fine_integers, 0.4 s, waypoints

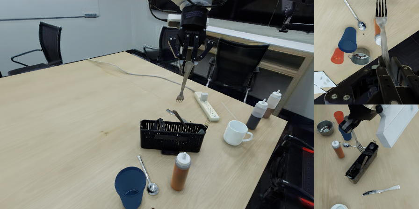R 564 203 366, -24 40 -88, -84 -55 -3, 17. Camera 367 607 546, 48 -66 -58, -78 -62 5
56437,20267,36625,-24906,13384,5969,1724

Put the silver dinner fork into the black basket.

56945,21174,35930,-24671,12961,7243,0
